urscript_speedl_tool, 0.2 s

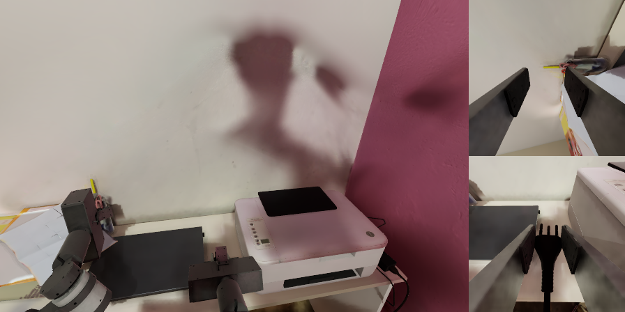R -38 528 438, -16 50 85, 98 1 18, 30. L -407 414 528, -37 17 91, 7 99 -16, 42. Base. Camera 656, 0 43 90, 100 -1 0

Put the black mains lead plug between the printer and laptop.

speedl(in_tool([-0.214, 0.009, 0.130, -0.02, -0.01, -0.01]), a=5) # right
rq_move(210) # right
speedl(in_tool([0.000, 0.000, 0.000, 0.00, 0.00, 0.00]), a=5) # left
rq_move(137) # left
set_base([0.000, 0.000, 0.00])
